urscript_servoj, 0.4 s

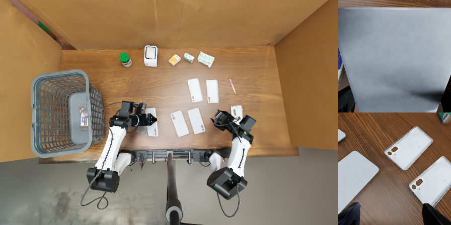R joints -36 68 36 -41 -50 -87, 255 -276 137, 62 48 -62, 74 -60 28, 60. L joints -7 74 49 -53 36 -14, 225 119 145, 9 -60 -79, -2 -80 60, 81. Camera 141 1 1019, 15 0 -99, 0 -100 0
servoj([-0.6242, 1.1911, 0.6356, -0.7072, -0.8657, -1.5191]) # right
rq_move(95) # right
servoj([-0.1168, 1.2946, 0.8561, -0.9250, 0.6271, -0.2378]) # left
rq_move(38) # left

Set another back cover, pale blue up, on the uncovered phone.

servoj([-0.6476, 1.3799, 0.7797, -0.7370, -0.6137, -1.3138]) # right
rq_move(132) # right
servoj([-0.1993, 1.3811, 0.9250, -1.0012, 0.3469, -0.0955]) # left
rq_move(50) # left
